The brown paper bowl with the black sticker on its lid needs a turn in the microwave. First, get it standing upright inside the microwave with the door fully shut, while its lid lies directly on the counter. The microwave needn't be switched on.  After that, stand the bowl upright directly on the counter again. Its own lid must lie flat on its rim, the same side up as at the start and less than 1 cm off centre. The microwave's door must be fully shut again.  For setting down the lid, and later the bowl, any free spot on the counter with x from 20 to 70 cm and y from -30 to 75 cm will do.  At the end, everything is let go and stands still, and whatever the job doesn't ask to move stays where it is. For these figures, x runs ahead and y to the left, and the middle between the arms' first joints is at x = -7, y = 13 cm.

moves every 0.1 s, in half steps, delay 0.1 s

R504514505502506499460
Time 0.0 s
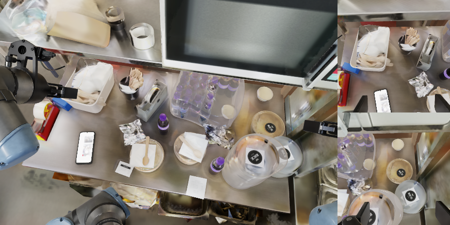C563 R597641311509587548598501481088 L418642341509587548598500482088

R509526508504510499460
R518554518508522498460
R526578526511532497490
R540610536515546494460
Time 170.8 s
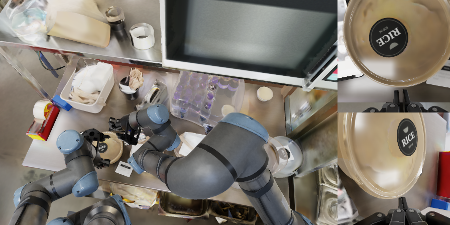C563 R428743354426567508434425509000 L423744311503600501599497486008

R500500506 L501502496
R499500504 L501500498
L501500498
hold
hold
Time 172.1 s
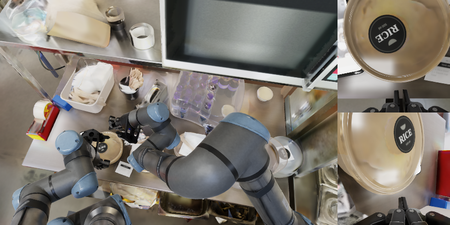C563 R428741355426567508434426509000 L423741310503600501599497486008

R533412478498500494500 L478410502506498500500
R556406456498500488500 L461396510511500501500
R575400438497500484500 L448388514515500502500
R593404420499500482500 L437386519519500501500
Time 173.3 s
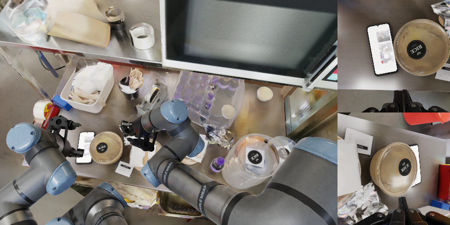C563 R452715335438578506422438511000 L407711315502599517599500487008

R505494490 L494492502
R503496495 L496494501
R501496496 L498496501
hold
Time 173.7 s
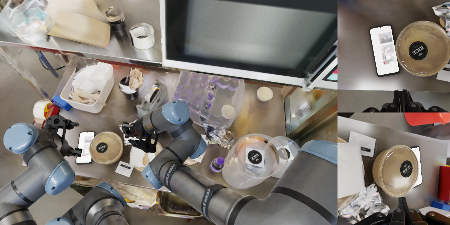C563 R453715334439579506422438510000 L406710315502598517599500487008

hold
hold
hold
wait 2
R501502502500502500540 L500500500500500500540
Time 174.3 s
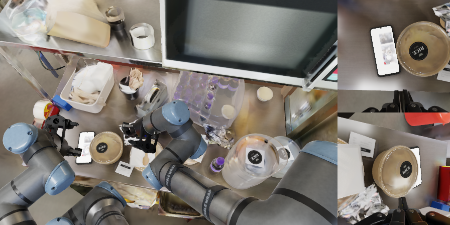C563 R453714334438579506422438510000 L406710315502598518599501487008

R501502502500502500540 L500500500500500500540
R501502502500500500540 L500500500500500500540
R500502500500500500540 L500500500500500500540
R500502500500500500540 L500500500500500500540
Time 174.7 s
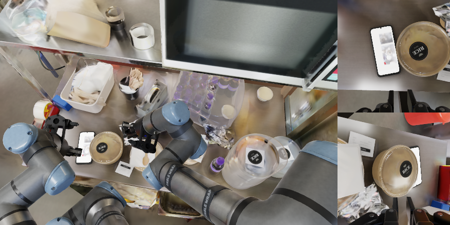C563 R453714334438579507422438510031 L406710315502598518599501487035

R500502500500500500540 L500500500500500500540
R500502500500500500540 L500500500500500500540
R500500500500500500540 L500500500500500500539
R500500500500500500534 L500500500500500500528
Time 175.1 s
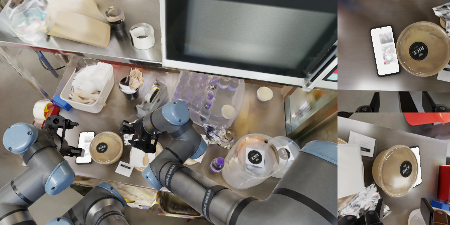C563 R453715334438579507422438510069 L406710315502598518599501487073

R500500500500500500519 L500500500500500500514
R500500500500500500508
R500500500500500500507
hold
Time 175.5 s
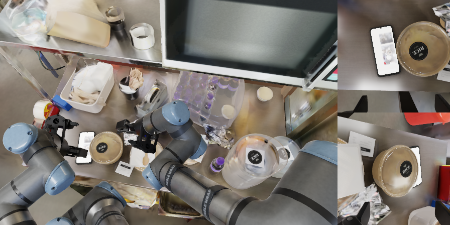C563 R453715334438579507422438510088 L406710315502598518599501487088

hold
hold
hold
hold
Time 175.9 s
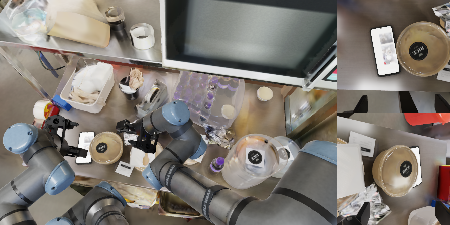C563 R453715334438579507422438510088 L406710315502598518599501487088

hold
hold
hold
hold
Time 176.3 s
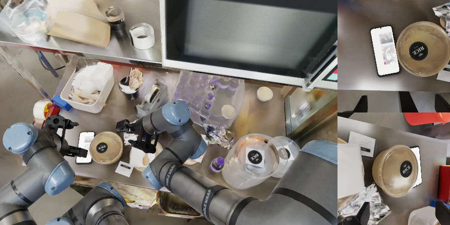C563 R453715334438579507422438510088 L406710315502598518599501487088

hold
hold
hold
hold
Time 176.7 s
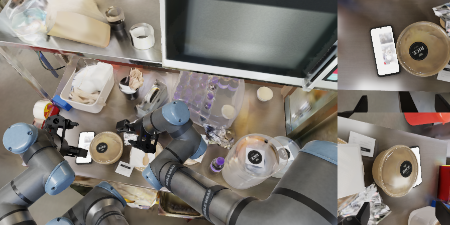C563 R453715334438579507422438510088 L406710315502598518599501487088

done
